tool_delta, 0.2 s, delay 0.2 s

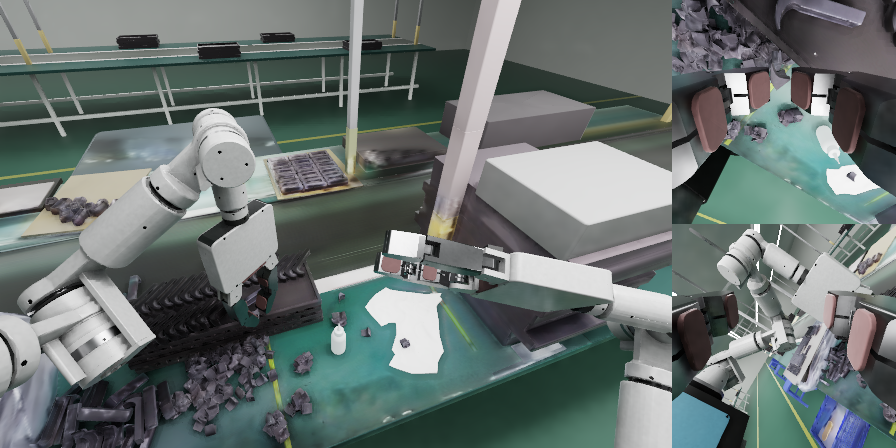R 80 338 361, -98 -10 19, 1 86 51, 101. L -177 631 467, 0 100 0, 55 0 84, 23. Base. Camera 789, 1 61 79, 100 -1 0

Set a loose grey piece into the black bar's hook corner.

L510510499500500492499 B500500500
